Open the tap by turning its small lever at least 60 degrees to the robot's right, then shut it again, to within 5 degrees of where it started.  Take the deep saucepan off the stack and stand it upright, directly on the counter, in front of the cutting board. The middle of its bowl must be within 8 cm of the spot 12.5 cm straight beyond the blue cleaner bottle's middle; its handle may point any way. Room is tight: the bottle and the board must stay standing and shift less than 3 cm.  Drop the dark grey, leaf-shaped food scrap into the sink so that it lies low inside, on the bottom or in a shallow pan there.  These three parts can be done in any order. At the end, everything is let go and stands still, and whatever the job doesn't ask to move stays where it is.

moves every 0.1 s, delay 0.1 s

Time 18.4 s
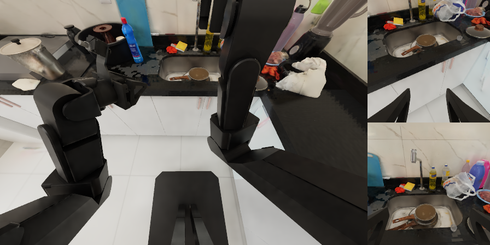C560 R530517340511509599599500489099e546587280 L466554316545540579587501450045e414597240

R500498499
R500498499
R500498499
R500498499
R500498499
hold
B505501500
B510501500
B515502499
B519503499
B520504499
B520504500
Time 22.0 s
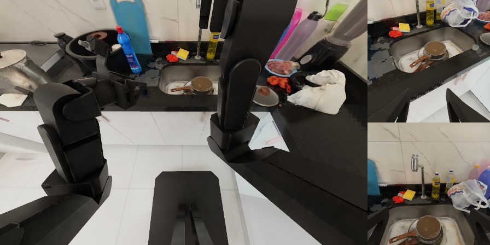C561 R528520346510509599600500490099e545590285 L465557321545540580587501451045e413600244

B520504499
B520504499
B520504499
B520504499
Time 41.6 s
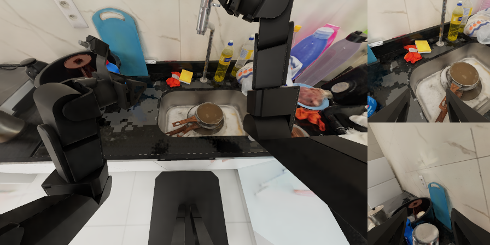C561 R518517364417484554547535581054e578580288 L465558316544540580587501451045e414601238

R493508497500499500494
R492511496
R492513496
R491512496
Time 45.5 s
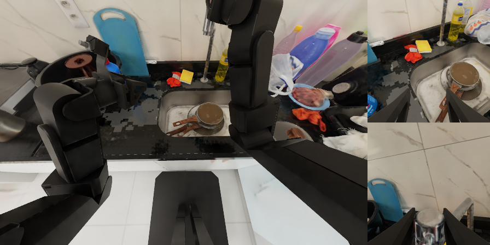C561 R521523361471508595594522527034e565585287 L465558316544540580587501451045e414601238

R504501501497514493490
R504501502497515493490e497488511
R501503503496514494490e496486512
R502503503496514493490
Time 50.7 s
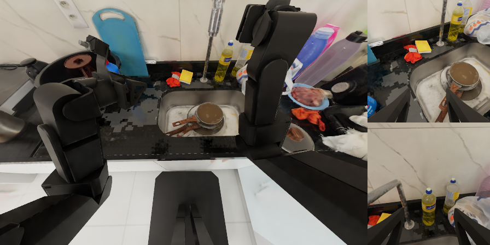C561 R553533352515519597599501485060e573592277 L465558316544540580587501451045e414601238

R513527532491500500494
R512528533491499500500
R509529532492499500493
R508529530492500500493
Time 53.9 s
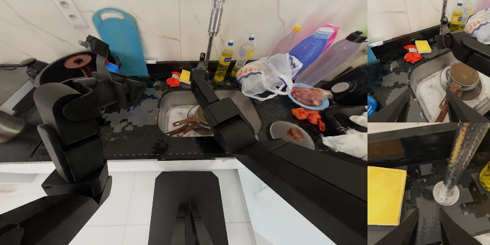C561 R524608391514561578598502480024e551586286 L465558316544540580587501451045e414601238

R492506504498500499500
R492505502
R491500502e499492507
R493498502e501493506
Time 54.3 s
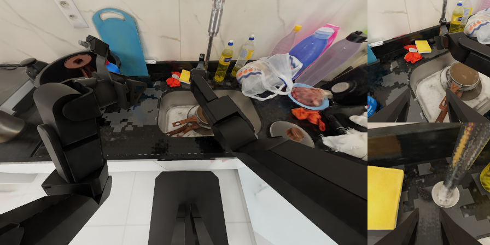C561 R524610392516562577598501479024e550584288 L465558316544540580587501451045e414601238

R496496503
R501498502
hold
R501499501
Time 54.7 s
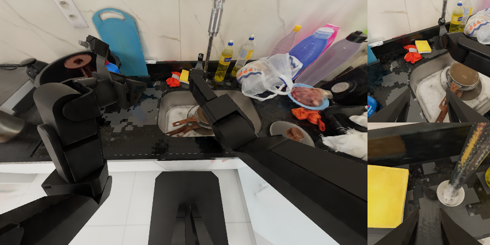C561 R522610392515562577598501480024e550583289 L465558316544540580587501451045e414601238

hold
hold
hold
hold
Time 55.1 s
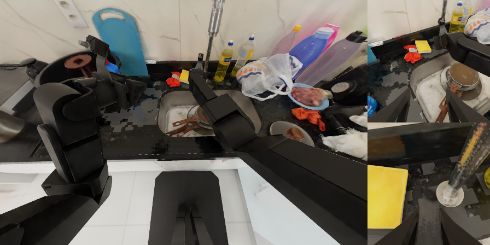C561 R522609392515562577598501480024e550583289 L465558316544540580587501451045e414601238

hold
R500506500e499506500 L500507500e500506501
R500513500e499513500 L500514500e500513501
R499514500e499514500 L500514500e500514501
R499514500e499514500 L500514500e500514501
R499513500e499512500 L500513500e500512501
R499511500e499510500 L500511500e500510500
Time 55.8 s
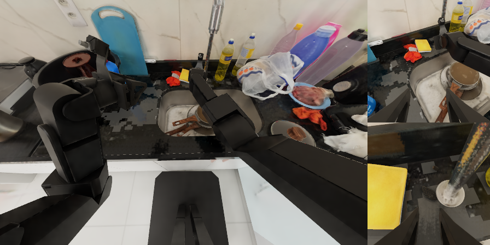C560 R525607392516562577598500480024e552581289 L467556316545540580587501451045e415599238

R498509499e499509500 L499510500e500508502
R497505500e499508500 L499507501e500508503
R497505499e499507500 L499506501e500507503
R498505499e500508500 L498507501e500507504
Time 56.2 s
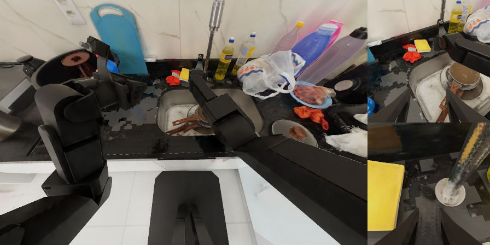C561 R524607397517562577598499479024e551579294 L466555320545539580587502450045e414598243

R498506499e500509500 L498507501e500508505
R496505500e499509500 L500507501e500508504
R497504501e499509500 L500507501e500508503
R497503500e499507500 L500506501e500506503
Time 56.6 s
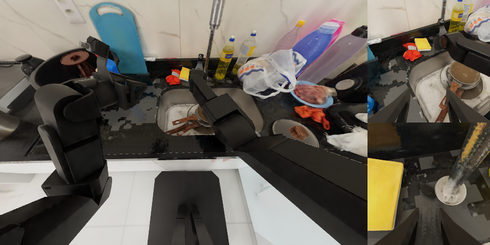C561 R524607397517562577598499479024e551579294 L466555320545540580587501450045e414597243

R497504499e500507500 L499506500e500506504
R498505498e500508500 L499507500e500507504
R497504500e499509500 L500507501e500508503
R497504499e499508500 L499506501e500507504
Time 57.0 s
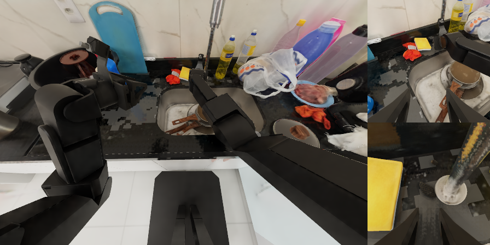C561 R524607397517562577598499479024e551579294 L466555320545540580587501450045e414597243

R497504498e499507500 L499506501e500506504
R498504498e500507500 L498505501e500506505
R497504499e500507500 L498505501e500506505
R497502500e499507500 L500503501e500505504
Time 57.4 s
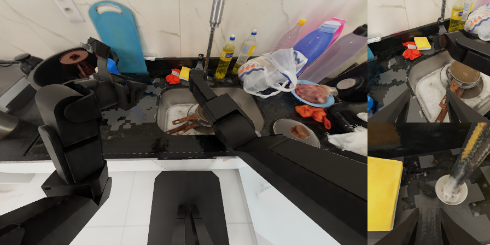C561 R521609394515562577598499481024e549581292 L464558317543540581588501452045e414600238

R497501499e499505500 L500503501e500504504
R496501499
R496500499
R497501499
R496501499
R497500499
hold
hold
R498499500
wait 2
R499501513502498501485
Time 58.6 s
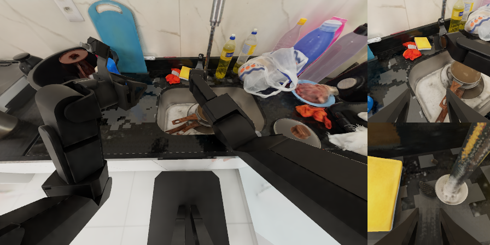C561 R521609395515562577598499481024e549581292 L464557317543540581588501452045e414600238

R500502526504496501485
R507507530501497499483
R512511528500497498491
R510518517
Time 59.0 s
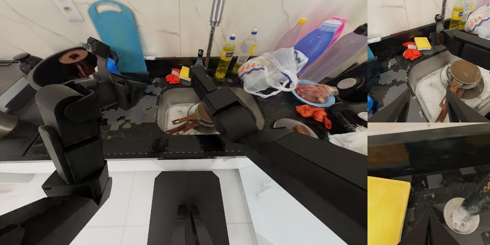C561 R520606405509555583599502488000e548575297 L464557317543540581588501452045e414600238

R509523508496501498500
R503524502496501499500
R501523499496501499500
R500517492497500500500
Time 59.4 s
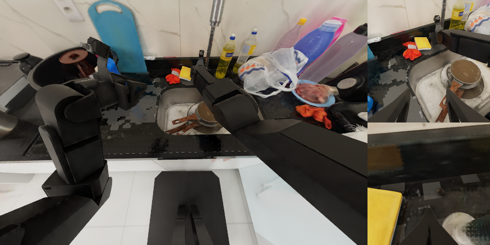C561 R522610410509555583599501488000e547569301 L464557317543540581588501452045e414600238

R500513486497500500500
R498506481e514525485
R498506477500498500500e518527482
R499506476501495497500
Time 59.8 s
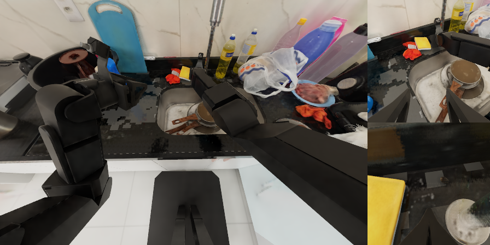C561 R520612405509558581599502488000e548573299 L464557317543540581588501452045e414600238

R497506475501497499500
R498501482500497500500
R499495490499496500500
R503488491502495499515
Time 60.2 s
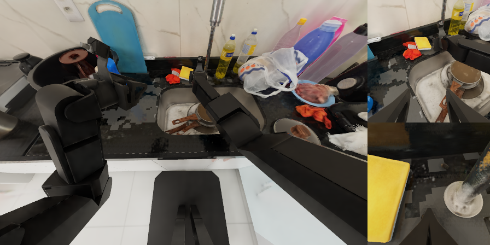C561 R519612398506558581600502492000e554581293 L464557317543540581588501452045e414600238

R504482488506493499515
R502485486507493499537
R501489488505495499527e521508491
R498492490504495500515e516504495
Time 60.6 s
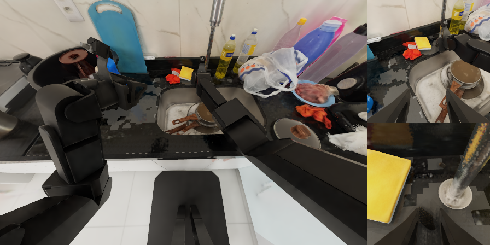C561 R521609394500555583600501499031e560585289 L464557317543540581588501452045e414600238

R498491492504495499500
R500495491503496500500
R498497491503496500500
R499496491503496500500
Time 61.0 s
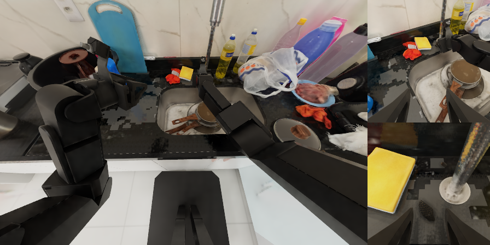C561 R521608391496553585600501503039e565586287 L464557317543540581588501452045e414600238

R500497493502497500500
R500496496
R498496498
R498497498
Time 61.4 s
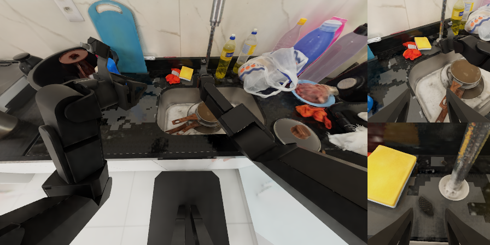C561 R521607389495552585600501505039e566587286 L464557317543540581588501452045e414600238

R498497498
R498497498
R499499498
hold
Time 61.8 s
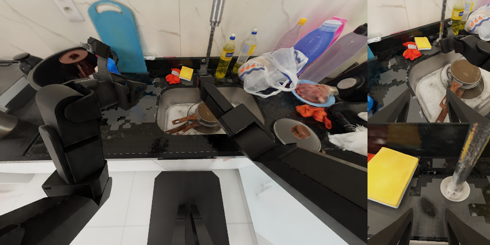C561 R521606389494551586600501506039e567587285 L464557317543540581588501452045e414600238

hold
hold
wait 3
R498505507502496500500
R496508513504494500500
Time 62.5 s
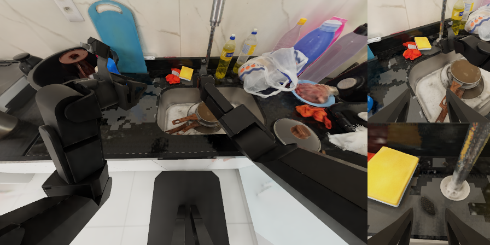C561 R520606389492550586600502508039e567587285 L464557317543540581588501452045e414600238

R502515515503497499500
R508519511
R509520509498500498500
R505517509
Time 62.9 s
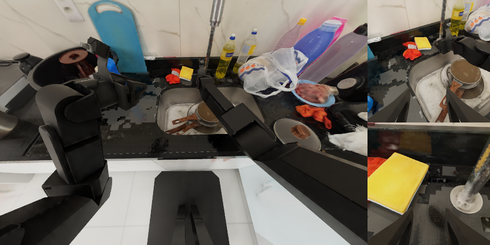C561 R517607392485544589599502516039e567586286 L464557317543540581588501452045e414600238

R508518509499500498500
R507517509
R507518507
R506518506498502499500
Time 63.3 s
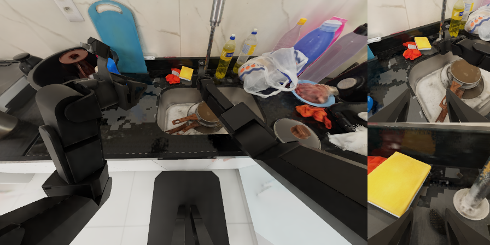C561 R517609394482542589598501519039e567586287 L464557317543540581588501452045e414600238

R505517504
R503515503497501499500
R502512502497501499500
R502510502497502500500
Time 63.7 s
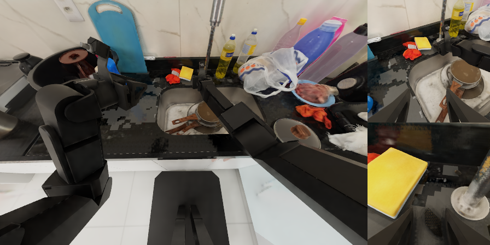C561 R518611395483541589598500519039e567585287 L464557317543540581588501452045e414600238

R502509503497502500500
R501509503
R502507502
R503505501
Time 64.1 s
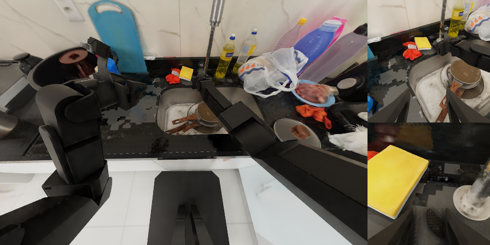C561 R518612395483543589598501518039e566585288 L464557317543540581588501452045e414600238

R502504500
R502504500
R502504500
R502504499
R502504499
R501503499
R502502500
R501502500
R501502500
R501502500
R501502500
R501502500
R501502500
R501502500
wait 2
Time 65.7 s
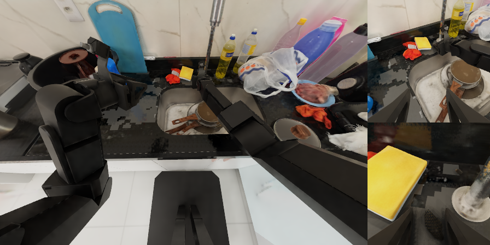C561 R518612396484543589598501518039e566585288 L464557317543540581588501452045e414600238

R500502500500500500495
R500502500500500500495
R500502499500500500492
R499502499500499500492
R498502499500499500492
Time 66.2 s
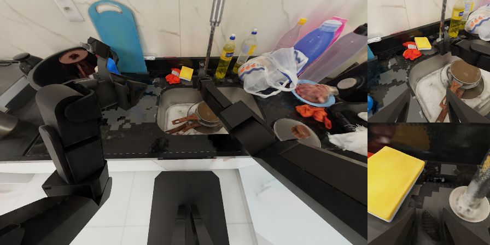C561 R519612396484543589599501517030e566584288 L464557317543540581588501452045e414600238

R498501498500499500492
R498501499500499500492
R497501499500499500492
R497501499500499500492
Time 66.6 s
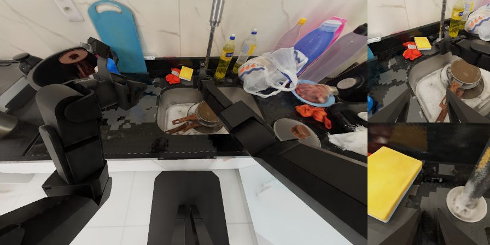C561 R520612397485543589599501517019e566584288 L464557317543540581588501452045e414600238

R497501498500499500492
R497501498500499500495
R497501499500500500495
R498493495500500500506
